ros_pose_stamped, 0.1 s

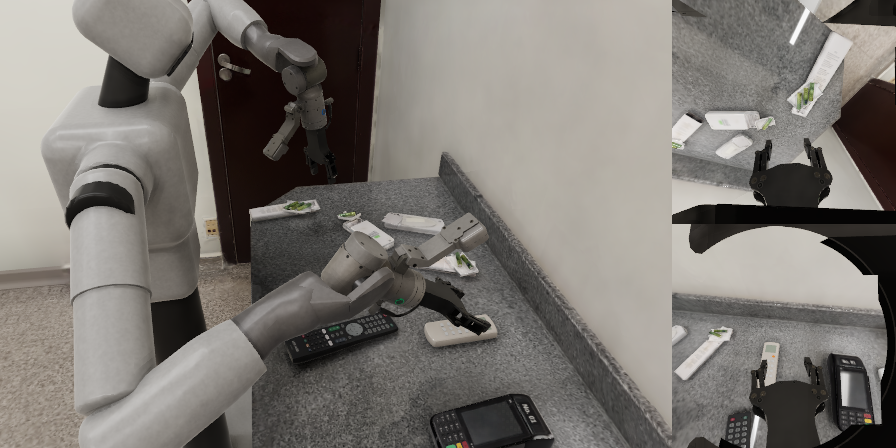R 522 -313 119, 81 10 -58, 13 -99 0, 70. L 369 191 118, 15 8 -99, -49 87 -1, 59. Camera 190 -812 666, 17 81 -56, 98 -20 1
right_pose: {position: {x: 0.5219, y: -0.3134, z: 0.1189}, orientation: {x: -0.886, y: -0.059, z: -0.459, w: 0.028}}
right_gripper: {position: 0.0696}
left_pose: {position: {x: 0.3685, y: 0.1912, z: 0.1182}, orientation: {x: -0.253, y: 0.964, z: 0.019, w: 0.082}}
left_gripper: {position: 0.0588}

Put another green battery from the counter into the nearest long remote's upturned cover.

finished: true
